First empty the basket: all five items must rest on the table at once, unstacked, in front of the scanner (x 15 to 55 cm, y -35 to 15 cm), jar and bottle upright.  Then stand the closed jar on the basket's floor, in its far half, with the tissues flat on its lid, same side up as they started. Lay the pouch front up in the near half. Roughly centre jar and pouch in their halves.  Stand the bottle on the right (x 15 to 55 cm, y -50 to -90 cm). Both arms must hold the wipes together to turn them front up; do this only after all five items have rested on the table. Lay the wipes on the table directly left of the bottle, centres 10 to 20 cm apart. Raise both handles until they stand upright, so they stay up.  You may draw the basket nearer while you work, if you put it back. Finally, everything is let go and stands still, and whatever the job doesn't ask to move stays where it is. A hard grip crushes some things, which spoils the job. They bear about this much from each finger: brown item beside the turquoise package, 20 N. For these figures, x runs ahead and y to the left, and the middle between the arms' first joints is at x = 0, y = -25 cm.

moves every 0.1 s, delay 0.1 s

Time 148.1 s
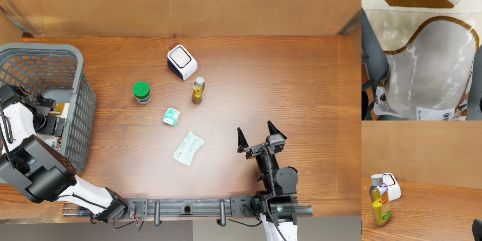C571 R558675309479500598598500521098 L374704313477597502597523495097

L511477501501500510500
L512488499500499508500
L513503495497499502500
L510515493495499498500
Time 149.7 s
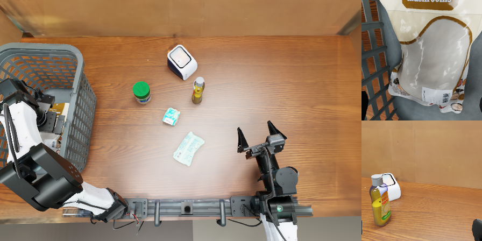C571 R558675309479500598598500521098 L376696313467595503594533496097

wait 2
L499513501500501500500
L499524502500502500500
L500530501
L501521500
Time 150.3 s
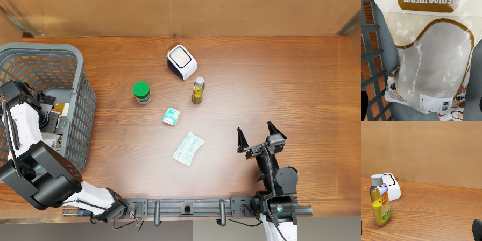C571 R558675309479500598598500521098 L376702314468595503594533496097

L500515500
L499512502501503501500
L500514501
L500513501
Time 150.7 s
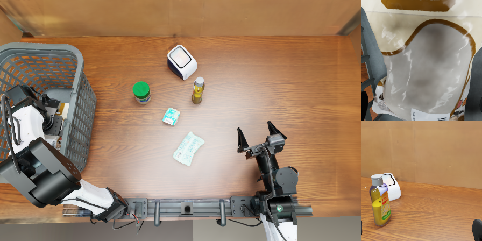C571 R558675309479500598598500521098 L376707313467594503594533495097

L500511501
L499508501
L500508501
L499508502
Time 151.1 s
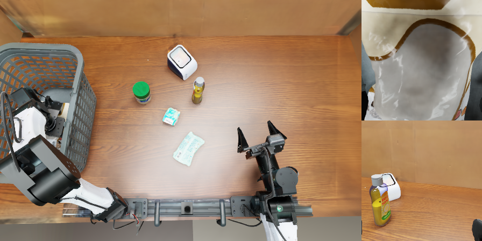C571 R558675309479500598598500521098 L376710313468595503594533495097

L500509501
L500506501
L500503501
L499501502
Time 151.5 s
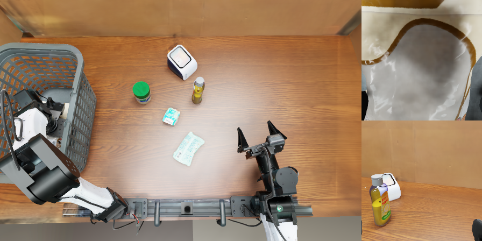C571 R558675309479500598598500521098 L376713313468595503594532494097

L499501502
L499500502
hold
hold
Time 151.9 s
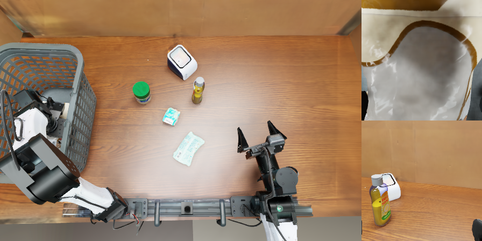C571 R558675309479500598598500521098 L376713314468595503594533494097

hold
hold
hold
L497500500
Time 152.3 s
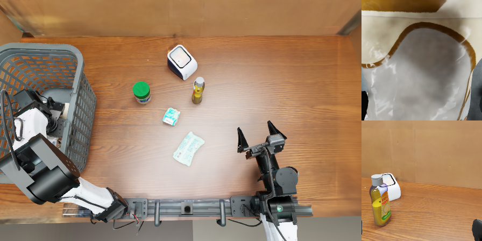C571 R558675309479500598598500521098 L376713314468595504594533493097

L493500500
L492501501
L489499502501499499500
L488497502501499498500
L488497503501499497500
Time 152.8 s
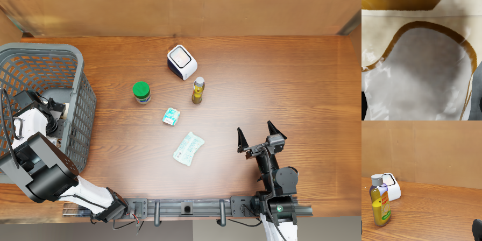C571 R558675309479500598598500521098 L376714314470595503595530492097

L488497503501499497500
L488498503501499497500
L487498503501499496500
L487499503501499496500
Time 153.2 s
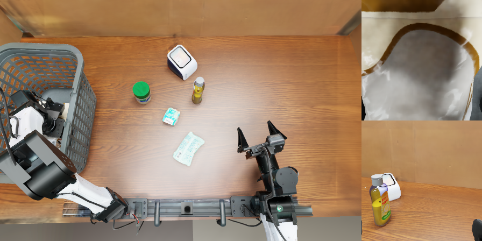C571 R558675309479500598598500521098 L375715314476597502597524491097

L487499502501499498500
L489499502
L490499501
L491499501
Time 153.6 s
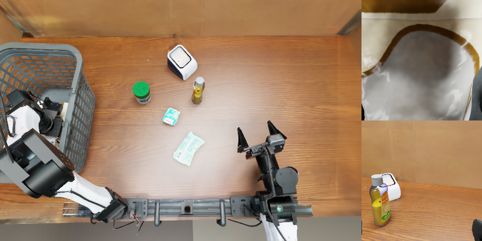C571 R558675309479500598598500521098 L374715314478597503597522491097

L490499501
L491499501
L490499501
L491499501
L491499501501498500495
L491499501501498500495
L491499501501498500494
L493499501501498500494
L494500500501499500495
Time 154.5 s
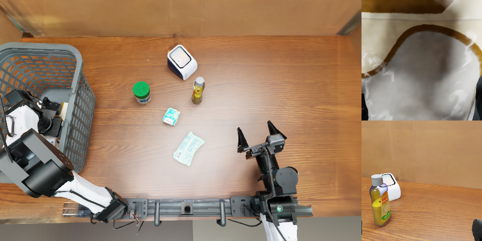C571 R558675309479500598598500521098 L373715314478597503597522491089

L495500500
L495500500
L495500500
L495494500
L495488500
L495488500
L494490501
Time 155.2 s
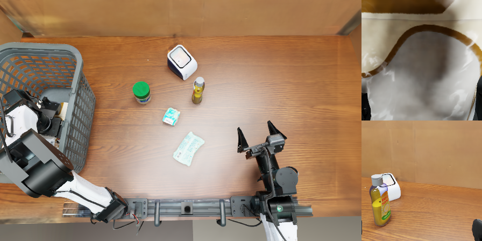C571 R558675309479500598598500521098 L373714314479598503597521491087

L494491501
L494491501
L494491501
L494491501
L494492502
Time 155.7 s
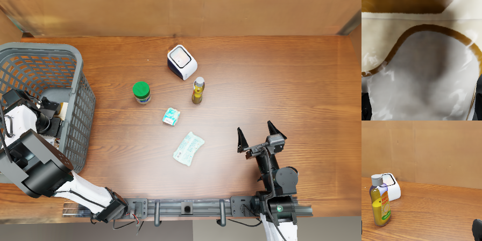C571 R558675309479500598598500521098 L373713314480598503598520491087

L494493502
L495494502
L495495502
L496496502
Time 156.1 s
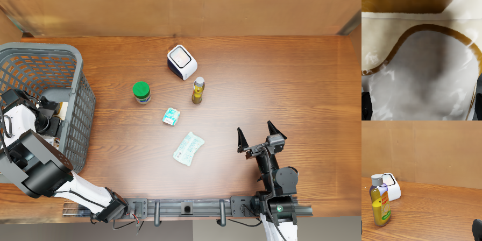C571 R558675309479500598598500521098 L373713314480598503598520492087

L496496501
L497497500
L497497500
L497498500
L497498500
L498498500
L498498500
L499498500
L499498500
L499498500
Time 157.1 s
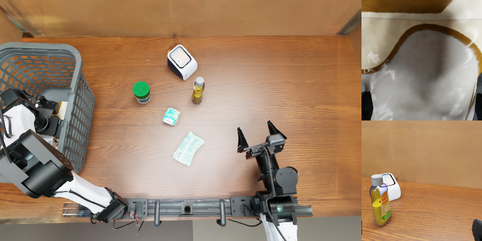C571 R558675309479500598598500521098 L372712315479598504597521492087

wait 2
L502498499500499503505
L505497499500498506505
L507498498500498505500
L513501494498498505507
L518505493497498504506
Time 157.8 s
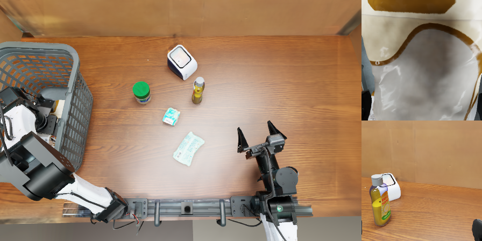C571 R558675309479500598598500521098 L370709316470595506595531495095

L519509492497499501500
L519511492497500498500
L518513493497501496500
L518513494497501495500
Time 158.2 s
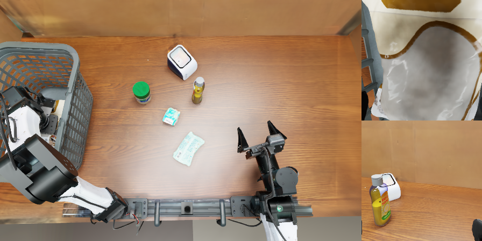C571 R558675309479500598598500521098 L370708315464593505593536497097

L518513494497502495500
L518513494497502495500
L515511496498502495500
L511507499499501496500
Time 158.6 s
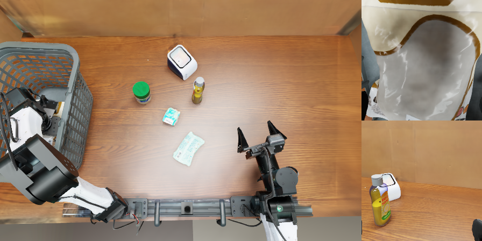C571 R558675309479500598598500521098 L372710314466594503594534496097

L507504499
L505503500
L504502500
L503501501
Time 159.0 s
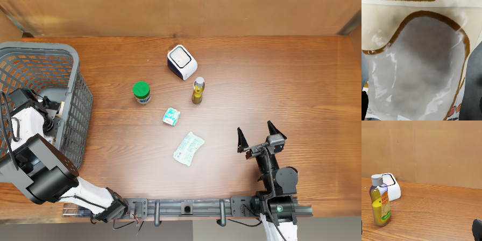C571 R558675309479500598598500521098 L373710313467594503594533495097

L502501501
hold
hold
hold
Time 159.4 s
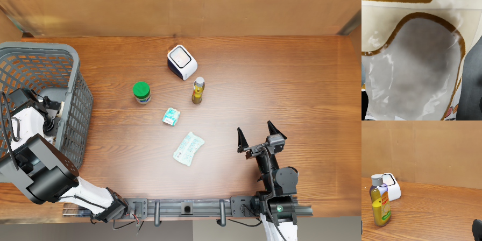C571 R558675309479500598598500521098 L374711314468595503595532495097

hold
L498501501500500502500
L495502502500500504500
L493503502500500506500
L492503502500500507500
L493503499499500506500
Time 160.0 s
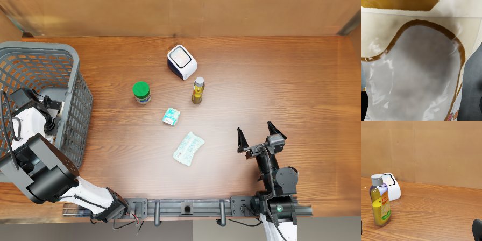C571 R558675309479500598598500521098 L374712315466594505594534495097

L494501498498500505500
L495499497498500504500
L495498498498500503500
L495498498499500503500
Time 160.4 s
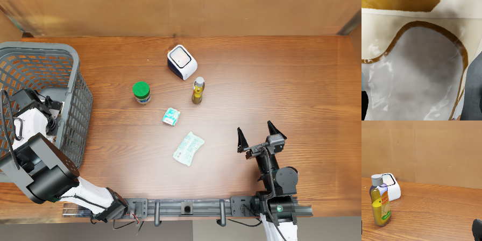C571 R558675309479500598598500521098 L373712315464593505593536495097

L495498499499500503500
L496499499
L497499499
hold
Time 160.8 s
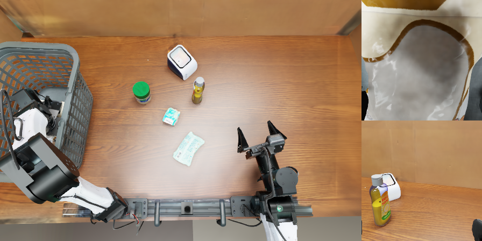C571 R558675309479500598598500521098 L372712315462592504592538495097

hold
hold
hold
L498500500
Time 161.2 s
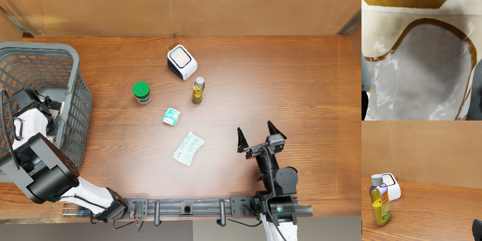C571 R558675309479500598598500521098 L372712315462592504592539495097

L496500500
L494501501
L493501502500500499500
L492501502
L489501503500499498500
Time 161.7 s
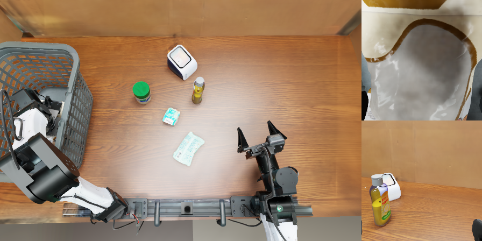C571 R558675309479500598598500521098 L372712315461592504592539494097

L490501503
L492502504
L495504503
L495504503
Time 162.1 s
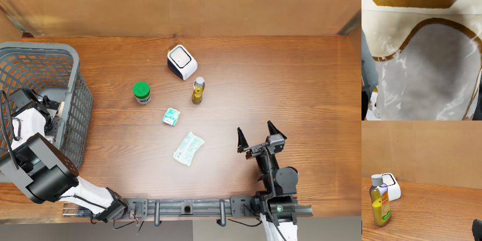C571 R558675309479500598598500521098 L371711315461592504592539494097

L495504503
L495504503
L496503502
L496501502
L497500502
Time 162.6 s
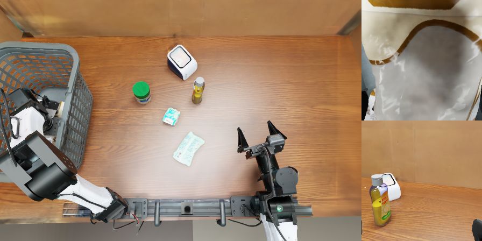C571 R558675309479500598598500521098 L370712315463593503593537494097

L498499501
L498499501
L498499501
L498499501
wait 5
L498501500500500496500
L498503501500500491500
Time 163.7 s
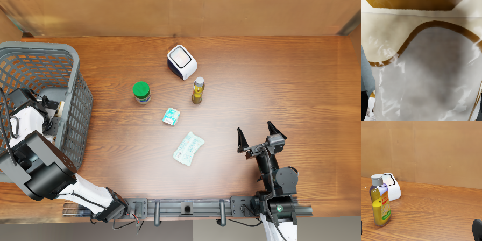C571 R558675309479500598598500521098 L370713315465593503593536494097

L498505500500501488500
L498507500500501487500
L500505501500501491500
L502505500500501495500
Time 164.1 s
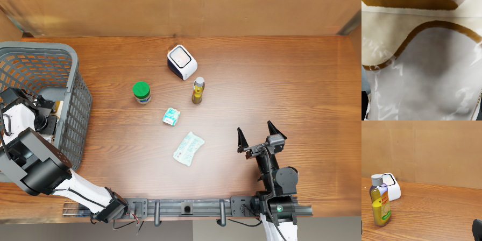C571 R558675309479500598598500521098 L368713316475597503597525495097

L505505499500501497500
L505505498500501497500
L505505498499501497500
L505505498
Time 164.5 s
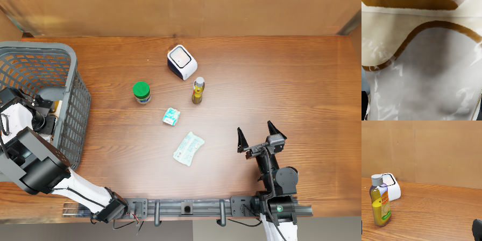C571 R558675309479500598598500521098 L368713316476597503597524495097

L505504498
L505504498
L505504498
L504504498
L504504498
L504503499
L503503499
L503503499
L503503499
L503503499
L503503499
L503503499
L503502499
L503502500
L503502499
L502502500
L502502500
L502502500
L502502499
L502501500500500500495
L502501499500500500495
L502501499500500500494
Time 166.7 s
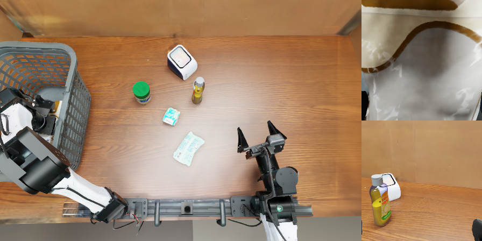C571 R558675309479500598598500521098 L368714316477597503597523494096

L501501499500500500507
hold
hold
L501495499
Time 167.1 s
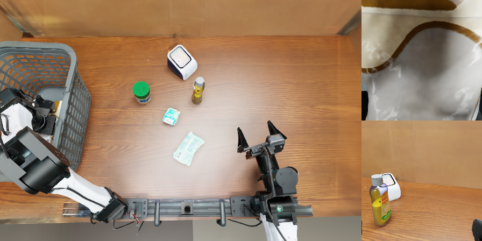C571 R558675309479500598598500521098 L368714316477597503597523494095

L501489499
L501489499
L500489500
L499490502
L498490502
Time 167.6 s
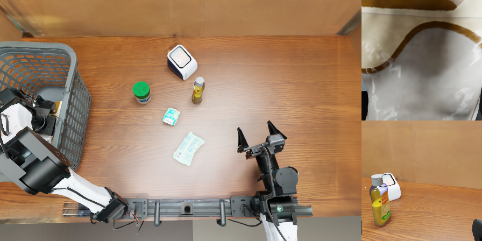C571 R558675309479500598598500521098 L369714315478598502597522494095

L498490502
L498490502
L498490503
L497491503
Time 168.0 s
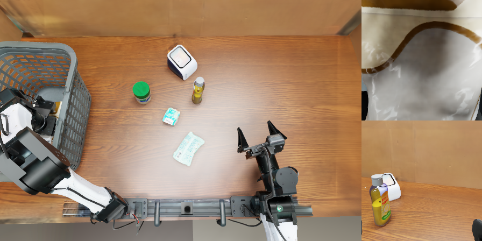C571 R558675309479500598598500521098 L369714315479598502598521494095

L496491504502500502500
L495492504502500502500
L495492504502500503500
L494492504502500503500
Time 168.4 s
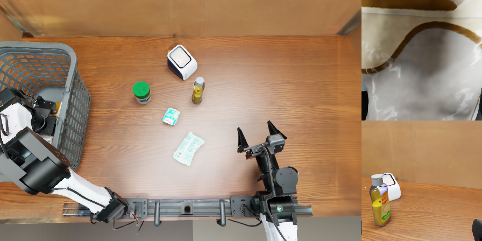C571 R558675309479500598598500521098 L370713315480598502598520494095

L495493503502500503500
L495493503501500503500
L495493502
L495493502
L496494501
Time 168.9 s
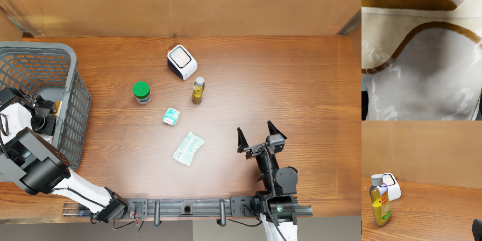C571 R558675309479500598598500521098 L369713315480598502598520494095

L497496500
L497498499
L497500499
hold
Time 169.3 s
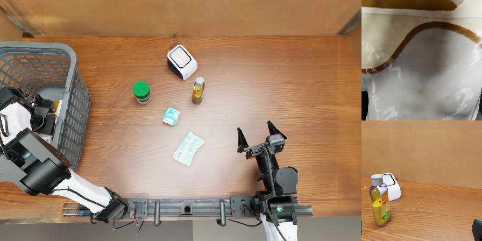C571 R558675309479500598598500521098 L369712315479598503598521494095

hold
L499490500
L499480500
L505460499500500499500
L510445500
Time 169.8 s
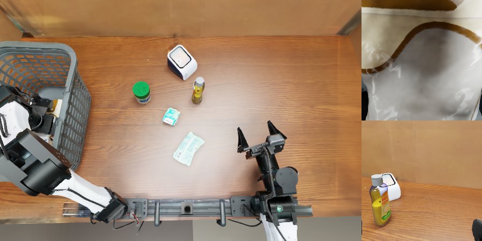C571 R558675309479500598598500521098 L369706314480598501598520494095

L516436501504499501500
L521435504506499502500
L519436502508498503500
L514437502509498505500
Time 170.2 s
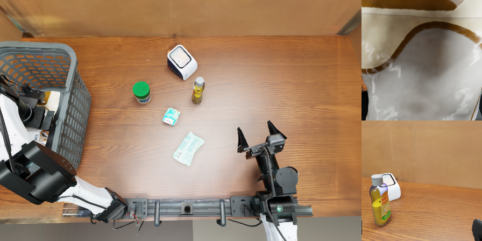C571 R558675309479500598598500521098 L374682314476597505597524494095

L511437501510498508500
L512436501509499510500
L518438500508501512500
L521440500508502514500
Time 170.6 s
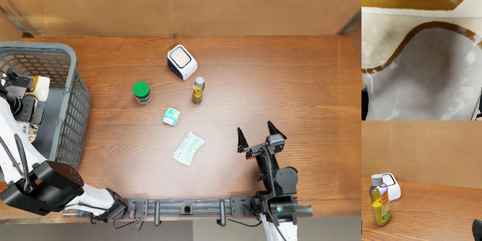C571 R558675309479500598598500521098 L378659315465592517593536497095

L530445498507504514500
L536448498506505514500
L538462498503506511500
L536475498502506508500
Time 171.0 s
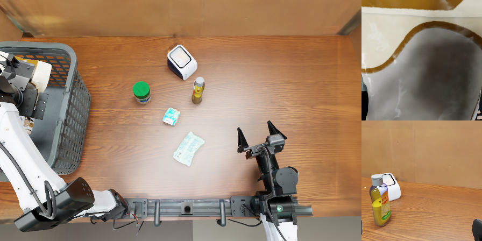C571 R558675309479500598598500521098 L391639315453583530586551493095

L533485498500505506500
L522493499499503503500
L524498500499504502500
L530500501499505502500
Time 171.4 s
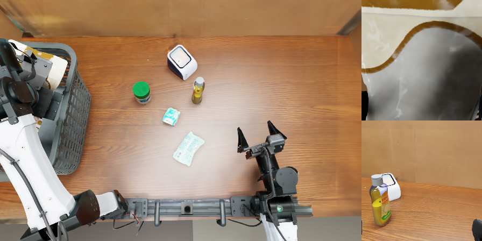C571 R558675309479500598598500521098 L402633314451580536582556487095

L539502500498508501500
L527506498497505500500
L526513500496504499500
L531520501494506498500
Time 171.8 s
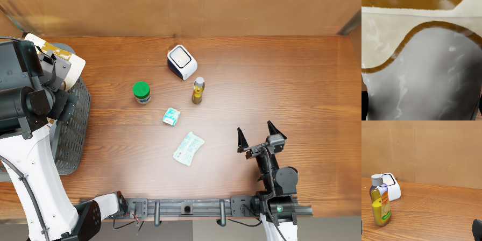C571 R558675309479500598598500521098 L413630314453577543579558481095

L539523501494508498500
L527520500494505498500
L526522499494504498500
L530526500493504498500
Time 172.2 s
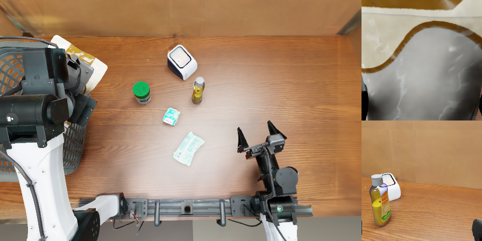C571 R558675309479500598598500521098 L425632314460578547577557471095

L538530500493506497500
L526525500494503498500
L523528498493501498500
L525533498492501497500
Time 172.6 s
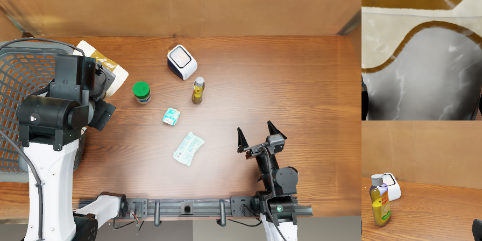C571 R558675309479500598598500521098 L436637313466581549576554463095

L531539498491502496500
L523532499493500497500
L519536499492497496500
L518542498491495495500
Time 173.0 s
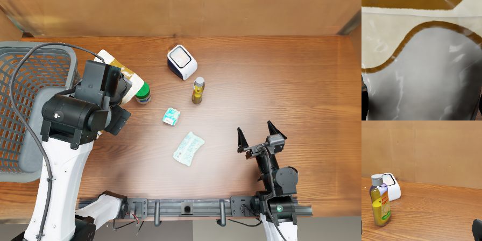C571 R558675309479500598598500521098 L445644312471584546576550458095

L520551497489494494500
L516542497491495495500
L514543495490492495500
L513548495489491495500
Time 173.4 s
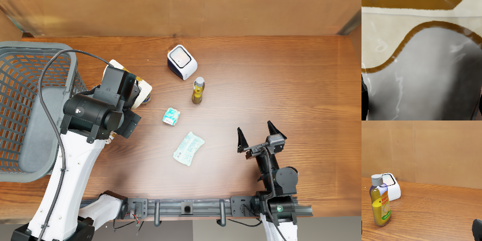C571 R558675309479500598598500521098 L449655312473588540580544458095

L513556494487489494500
L510547494489491495500
L509548493488490496500
L509552492488489496500
